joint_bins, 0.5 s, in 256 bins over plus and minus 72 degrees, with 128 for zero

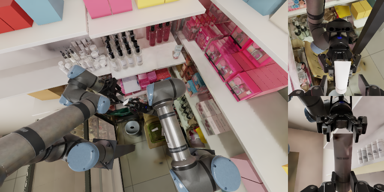R joints 111 -6 87 -317 -37 51, 336 195 -83, 3 86 51, 100 -2 -2, 26. L joints 76 -97 141 -139 -123 74, 340 207 0, -5 -55 -84, -100 2 4, 53. Camera 76 2 650, 41 9 -91, 9 -99 -6

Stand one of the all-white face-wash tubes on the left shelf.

128 128 129 128 129 127 1 128 128 128 129 128 128 156
